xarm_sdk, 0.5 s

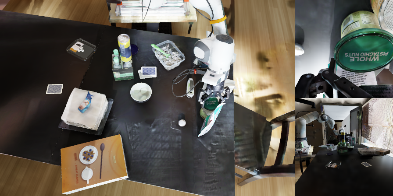R 790 281 93, 45 4 -89, -9 100 0, 85. Camera 1186 -33 950, -46 0 -89, -1 100 0
arm.set_servo_cartesian([790.2, 280.5, 93.4, 180.0, 27.0, -174.6])
arm.set_gripper_position(823)

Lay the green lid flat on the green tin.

arm.set_servo_cartesian([808.4, 288.8, 70.7, 179.9, 27.1, -174.6])
arm.set_gripper_position(434)
